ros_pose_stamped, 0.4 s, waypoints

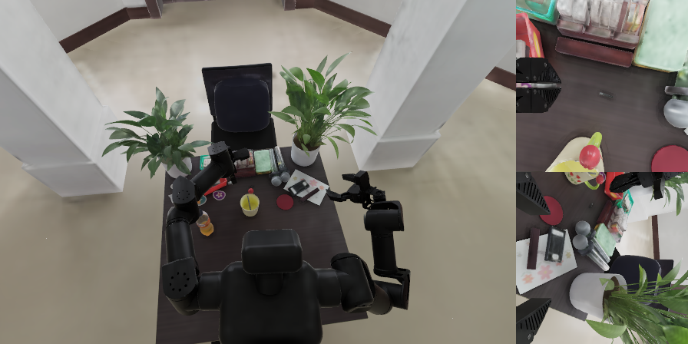R 478 -332 217, 63 52 -58, 63 -77 0, 108. L 584 134 82, 0 -8 -100, -95 -30 2, 5. Camera -106 32 1323, 51 -2 -86, -4 -100 0
right_pose: {position: {x: 0.4784, y: -0.3321, z: 0.2167}, orientation: {x: -0.837, y: -0.298, z: -0.432, w: 0.154}}
right_gripper: {position: 0.1078}
left_pose: {position: {x: 0.5835, y: 0.1337, z: 0.0821}, orientation: {x: 0.807, y: -0.589, z: 0.024, w: 0.033}}
left_gripper: {position: 0.0047}

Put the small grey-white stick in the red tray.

right_pose: {position: {x: 0.4784, y: -0.3319, z: 0.2167}, orientation: {x: -0.837, y: -0.298, z: -0.432, w: 0.154}}
left_pose: {position: {x: 0.5856, y: 0.1342, z: 0.0911}, orientation: {x: 0.808, y: -0.587, z: 0.029, w: 0.036}}
left_gripper: {position: 0.0000}
